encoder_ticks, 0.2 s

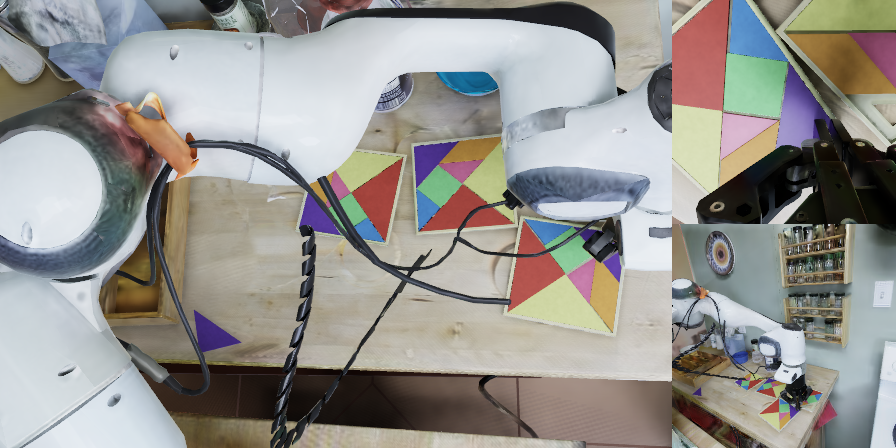R joints 34 62 -76 -128 75 117 48, 383 -341 26, -1 -1 -100, 70 -72 0, 7. Camera 144 -205 856, 28 24 -93, 7 -97 -23
2438,2751,1178,588,2897,3380,2593,7

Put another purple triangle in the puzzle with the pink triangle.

2439,2736,1171,594,2883,3379,2454,0
